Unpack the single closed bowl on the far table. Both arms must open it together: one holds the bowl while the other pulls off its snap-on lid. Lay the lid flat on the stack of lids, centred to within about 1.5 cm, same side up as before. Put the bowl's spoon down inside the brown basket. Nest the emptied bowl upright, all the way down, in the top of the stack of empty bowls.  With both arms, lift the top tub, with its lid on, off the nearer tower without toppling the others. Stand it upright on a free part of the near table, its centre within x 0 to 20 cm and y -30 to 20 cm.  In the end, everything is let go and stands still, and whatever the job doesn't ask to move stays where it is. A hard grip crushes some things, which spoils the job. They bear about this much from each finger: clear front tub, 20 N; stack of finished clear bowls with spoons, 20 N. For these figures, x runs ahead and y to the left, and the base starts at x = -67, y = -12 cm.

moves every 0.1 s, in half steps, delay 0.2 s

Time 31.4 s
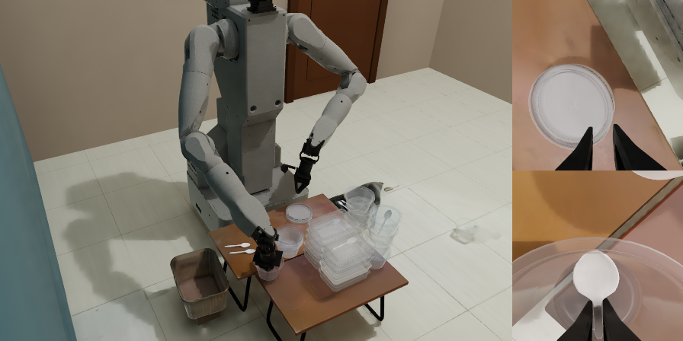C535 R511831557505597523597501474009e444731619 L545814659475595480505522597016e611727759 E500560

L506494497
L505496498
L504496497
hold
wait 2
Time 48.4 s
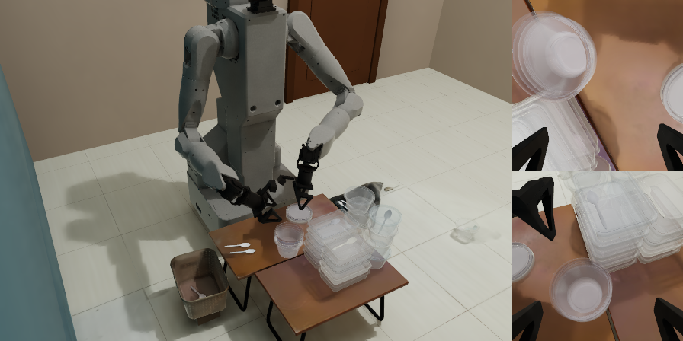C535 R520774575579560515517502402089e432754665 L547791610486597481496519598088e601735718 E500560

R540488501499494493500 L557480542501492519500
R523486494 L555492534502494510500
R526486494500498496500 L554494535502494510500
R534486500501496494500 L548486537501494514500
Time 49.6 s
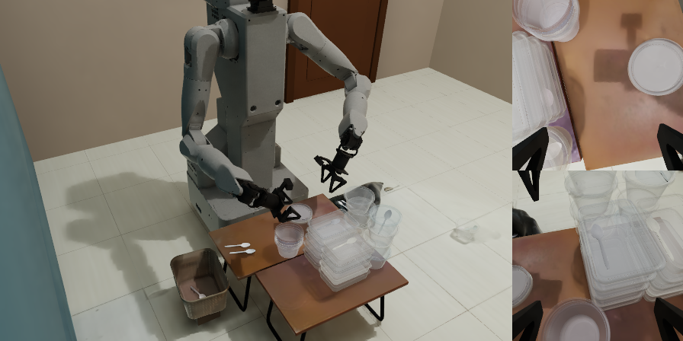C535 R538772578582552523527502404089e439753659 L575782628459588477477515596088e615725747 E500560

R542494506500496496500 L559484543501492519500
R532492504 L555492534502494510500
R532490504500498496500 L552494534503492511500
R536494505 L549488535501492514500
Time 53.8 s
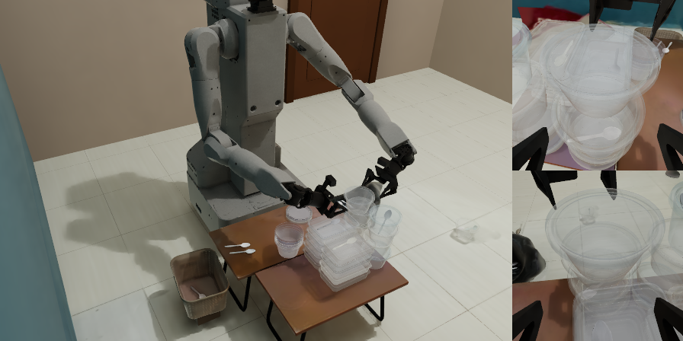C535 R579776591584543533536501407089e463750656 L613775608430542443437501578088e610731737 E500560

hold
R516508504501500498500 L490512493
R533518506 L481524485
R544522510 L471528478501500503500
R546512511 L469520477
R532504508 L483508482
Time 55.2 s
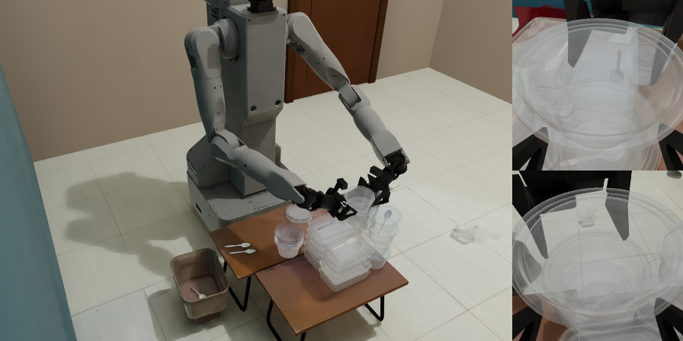C535 R591781594584543533536501407089e470748654 L604781601429542443437500578088e605734732 E500560

R517494507e496492486 L489496492
R508494502 L494496494
R498496495 L499496497
R496500491 L501494498
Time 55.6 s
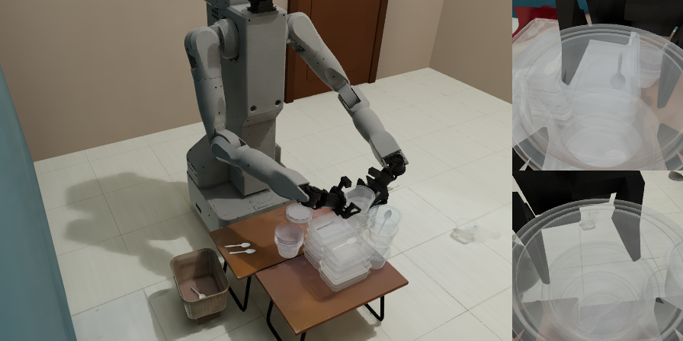C535 R595781597584542534537501407089e471747653 L602782600429542443437500578088e605734731 E500560

R497498494 L499494497
R497496496 L501496498
R499494497 L501496498
R499496497 L500496500
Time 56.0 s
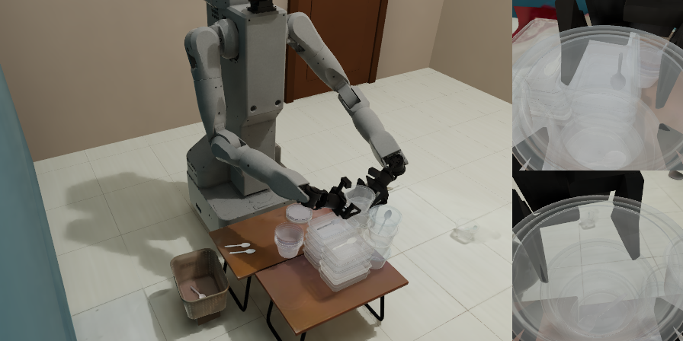C535 R595781596584542533537501407090e471747652 L603781600429542443437500578088e605734731 E500560

R499496497 L500496500
R501496498
R500496500
R500496500
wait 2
R500498500498500499489 L499498502
R500498500498500499489 L495496504
R500498500500500500493 L498496504502500501491
L498496504500500500491
L499498502500500500493
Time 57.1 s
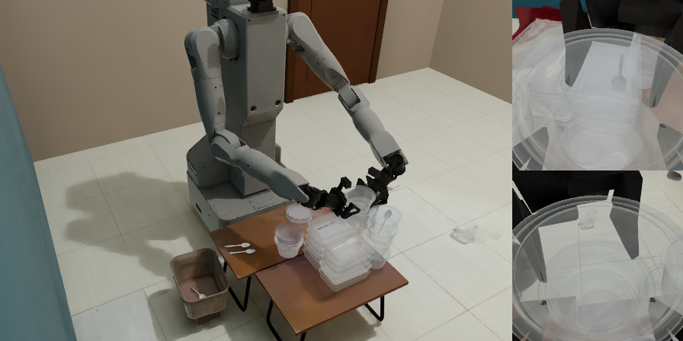C535 R595781596584542533536500407080e471747652 L602781599429542443437500578087e605734730 E500560

L501500503500500500494
L501500503500500500494
L501498503500500500504
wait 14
L500498500502500501514
hold
hold
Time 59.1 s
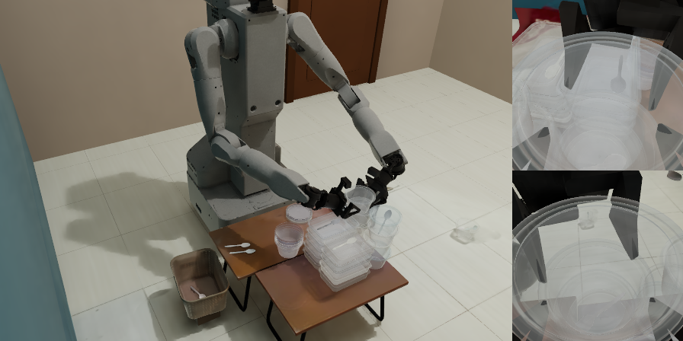C535 R595781596584542533536500407080e471747652 L602781600429542443437500578086e605735731 E500560

L500496500
L500494500
L500496500
L498496499500500500494
L500496500500500500494
L500496500
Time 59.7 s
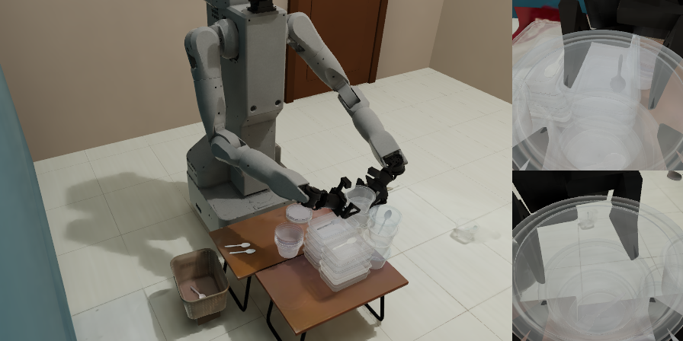C535 R595781596584542533536500407080e471747652 L602781600429542443437500578087e605735731 E500560

hold
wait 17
R499484502 L500484500
R499470502 L501470498
R480462503 L481462501498502499500
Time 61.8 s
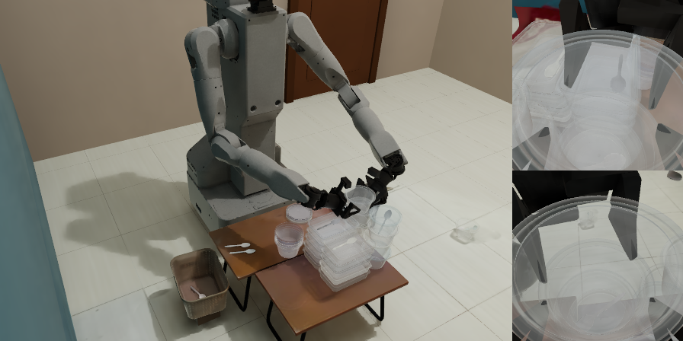C535 R595781596584542533536501407080e470747652 L602781600429542443437499578085e605734731 E500560

R460462506498504499500 L461464504498504499500
R436480509500508500500 L438480510498508499500
R423500518502508501500 L427500518500508500500
R432508516502506501500 L435508515502508501500
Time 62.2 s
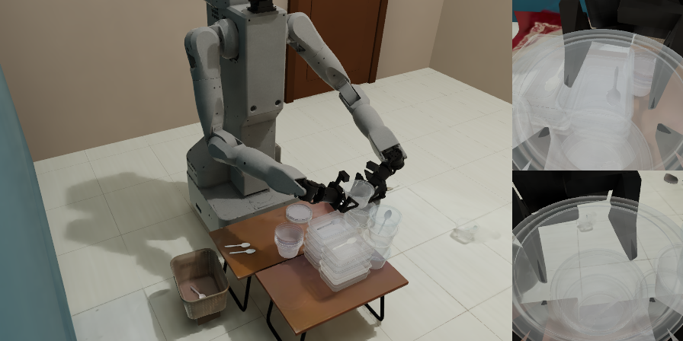C535 R589773596585542531534499406080e464749655 L597773600428542444439501579085e606734734 E500560

R431508515502506501500e431514527 L435508515500508500500
R429504514500508500500e428512529 L431500511500508500500
R432498509498506499500 L434496508498506499500
R431508511500506500500 L432506509500506500500
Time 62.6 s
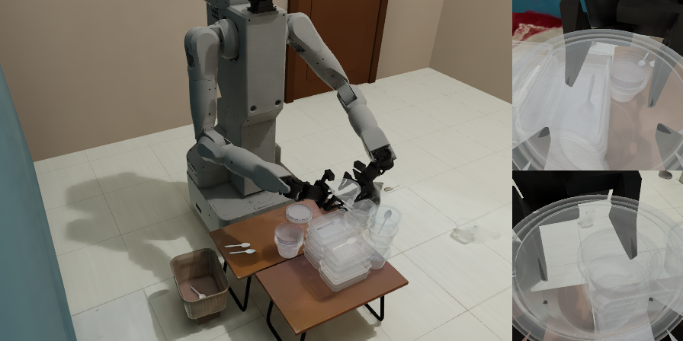C535 R575774600587542526529499404079e451753662 L583774603425542449443500582085e603736737 E500560

R428514516502506501500 L428512512500506500500
R433514514502506501500 L431510511499506502500
R433518514 L431514511499506502500
R431522515499504502500 L429518510
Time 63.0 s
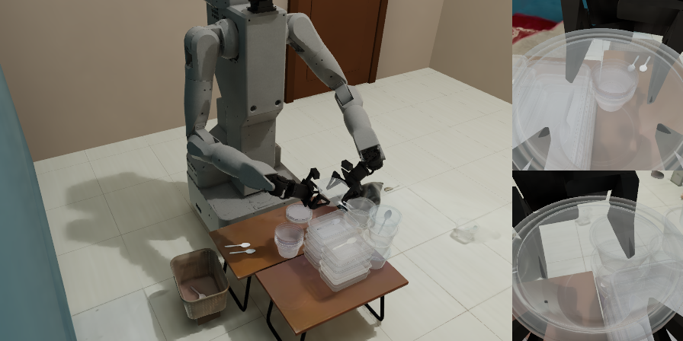C535 R563776602588542524526500403079e441755667 L572776605424543451446500584085e601738739 E500560

R436520514500504500500 L434516508498504499500
R435526515 L431522511
R434528517502504501500 L430526512499504502500
R438524514 L434522510
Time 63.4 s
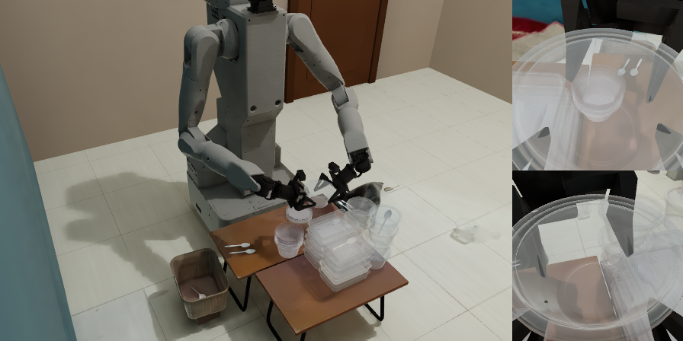C535 R551781604588542521523500403079e431755673 L561781607423543453448500586085e597740740 E500560

R436528514 L432524509499504502500
R435530515500502500500 L429524510
R439526513 L435520506497504501500
R437526516500504500500 L431522511
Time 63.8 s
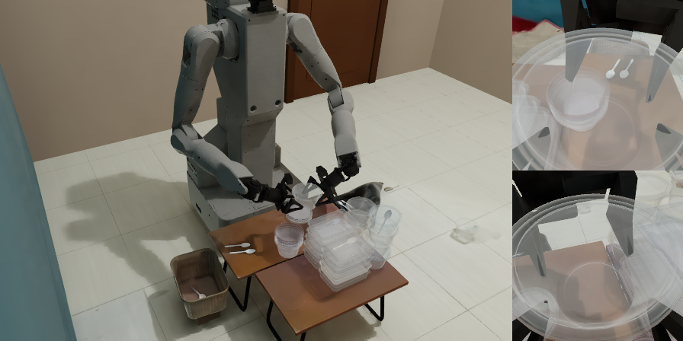C535 R539786606589542519521500402079e422754679 L549786609422543455449499586085e592743741 E500560

R435528515 L429524510499504502500
R438524514 L434520510
R437528516502502501500 L431522511497504501500
R435528515502504501500 L429524510
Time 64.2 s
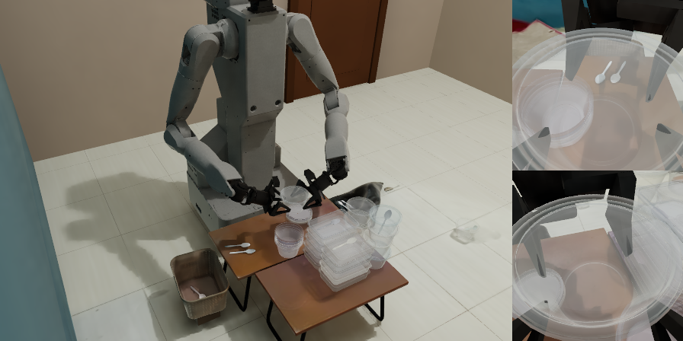C535 R527792608589542518519500402079e414753685 L537792612421543457452499588085e587746741 E500560

R438526514 L434522510499504502500
R438526514500502500500 L431522511
R435528515500504500500 L429522510499504502500e455516499
R439526513 L434520508
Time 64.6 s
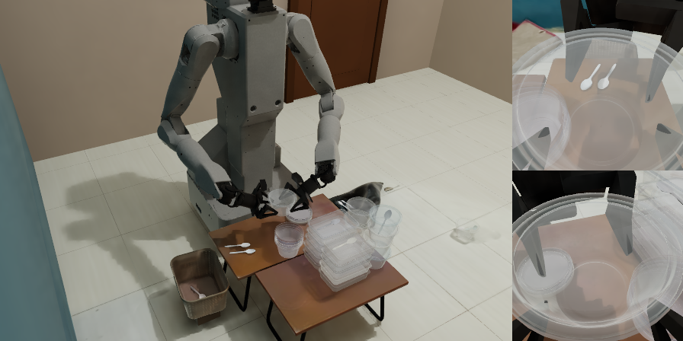C535 R516797611589542516517500402079e407750689 L525797614420543458454499589085e581749742 E500560

R438528514e458478519 L429522510499504502500
R434530517502502501500e458478516 L426524511
R439526513 L433520507497504501500
R442536512502504501500 L434528508
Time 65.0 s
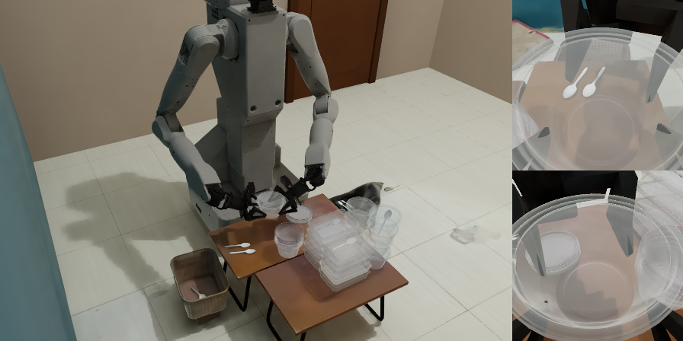C535 R504802613590541514515500401079e401748693 L513802616419543460455499589085e575751741 E500560

R445544514 L439538508
R451540510 L449534507499502502500
R466548509 L459544505
R475558505 L470554502
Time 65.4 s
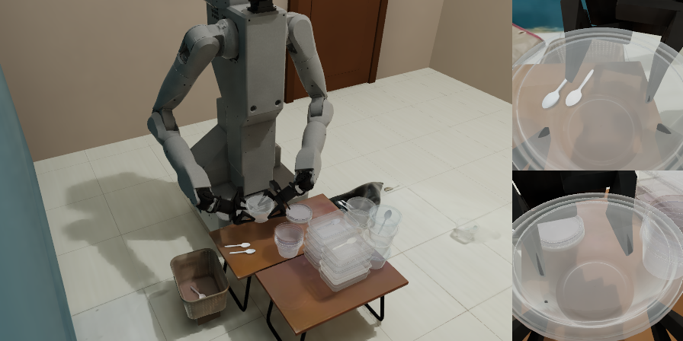C535 R493810615590542513514501401079e397746695 L503810618419543461457499590085e569753740 E500560

R484550500 L479546498
R494540499 L486538497
R501536498 L491534495
R504534497 L492532494
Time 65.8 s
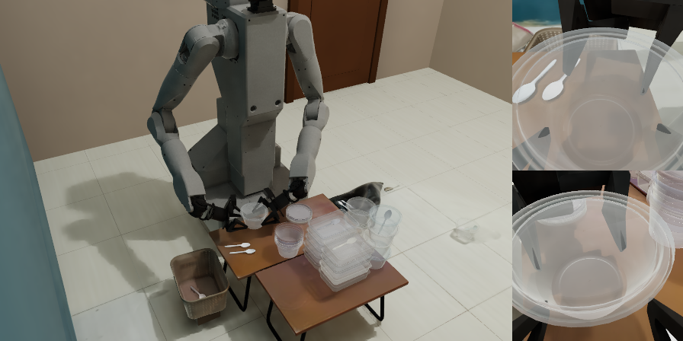C535 R488820615590542512513501401079e398746695 L499821620418543462458499591085e564754738 E500560

R501528498 L489526494
R502518496 L490514493
R504514497 L493510492
R505510498 L495508493
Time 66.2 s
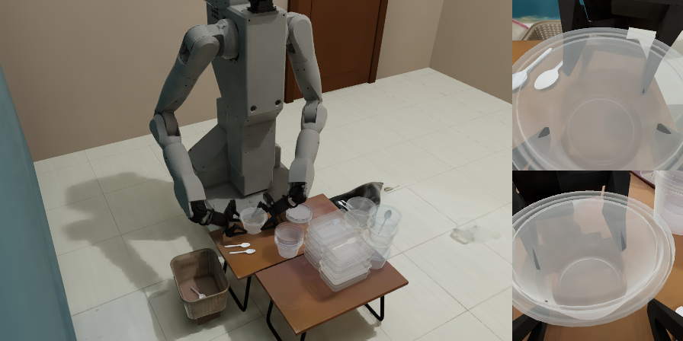C535 R487828615590542512513501401079e400747693 L498828620418543462457498590085e562755735 E500560

R505512498 L494508494
R503512499 L491508495
R504510497 L492508494
R504510497 L492506494
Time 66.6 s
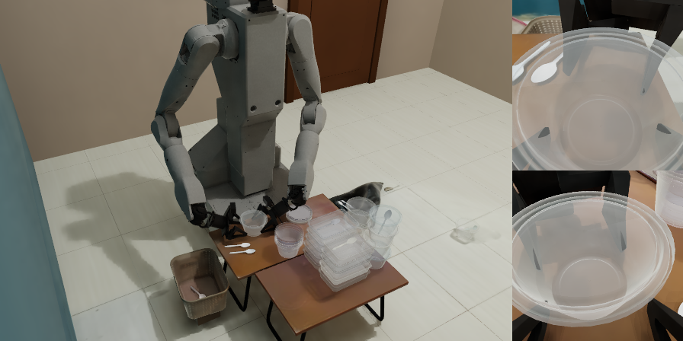C535 R487830615590542512513501401079e402748692 L498831620418543462457498590085e561755734 E500560

R504506497 L494502494
R504500500 L495500497
R504496502 L496500498
R504496502 L496500498
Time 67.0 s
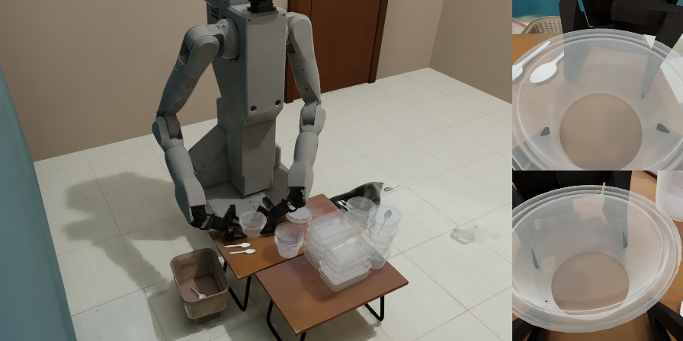C535 R487832615590542512513501401079e403749691 L498831619418542462458499591085e560755733 E500560

R504496502
R504498502
R504496502
R503496499
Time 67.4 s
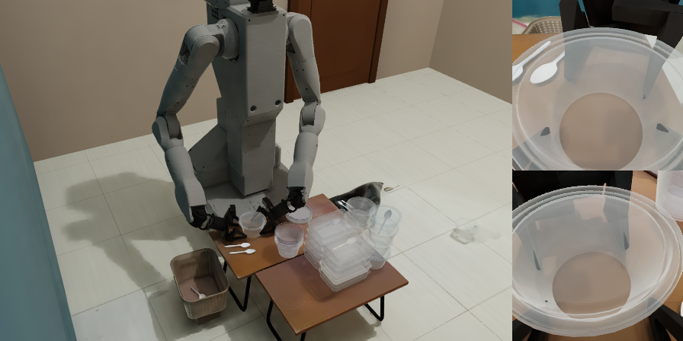C535 R487832615590542512513501401079e403749691 L497831619418542462458500591084e560755733 E500560

R501496498
R501496498
R501496498
R501496498 L499496502
R501496498 L497496501
L500496500
L500496500
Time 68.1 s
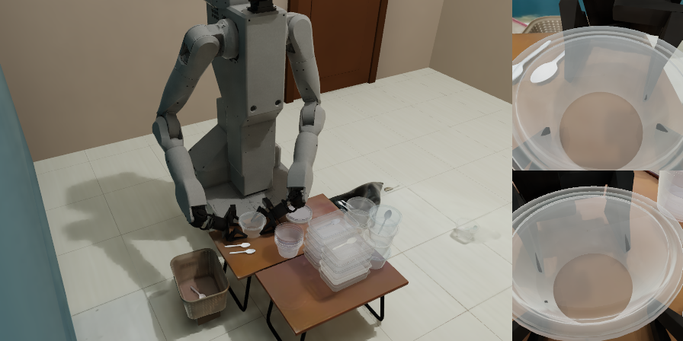C535 R487832615590542512513501401079e403749691 L497832618418542461457500590084e560755733 E500560

R500496500500502500512 L500496500500500500506
R500496500500502500512 L500496500500500500506
R498498504500500500508 L500496500
R498498504 L501494498
L501496498
